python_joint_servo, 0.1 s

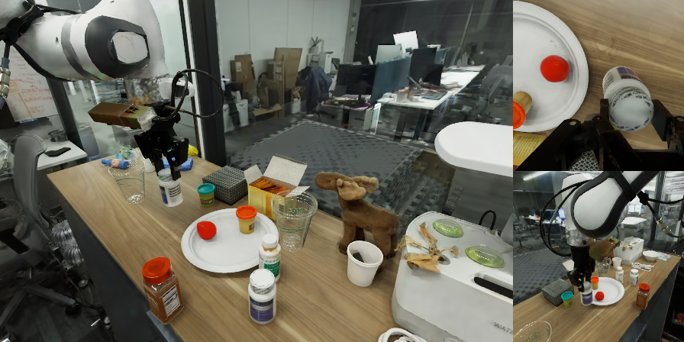R joints 7 16 11 -119 -6 135 5, 560 174 149, 3 -1 -100, -27 96 -2, 39. Camera 304 -346 423, 65 61 -45, 68 -74 -2
arm.servo_j([0.127, 0.271, 0.185, -2.082, -0.107, 2.353, 0.093])
arm.gripper.move(0.039)

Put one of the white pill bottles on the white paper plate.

arm.servo_j([0.050, 0.292, 0.106, -2.026, -0.050, 2.300, 0.177])
arm.gripper.move(0.000)
